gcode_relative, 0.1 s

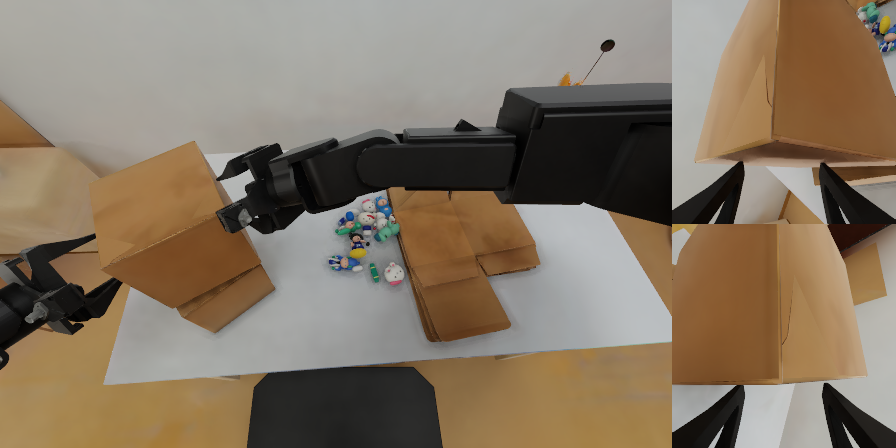R 474 174 309, 16 85 -50, 58 33 75, 60. L 386 334 296, 81 -41 -41, -56 -36 -75, 59. Base. Camera 220 24 672, 50 0 -87, 0 -100 0

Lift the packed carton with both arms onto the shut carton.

T1 G91 G1 X-1.7 Y4.8 Z-4.1 A0.2 B0.2 C0.2 S59.5
T2 G91 G1 X-0.3 Y5.4 Z-3.8 A0.6 B0.2 C0.0 S60.0
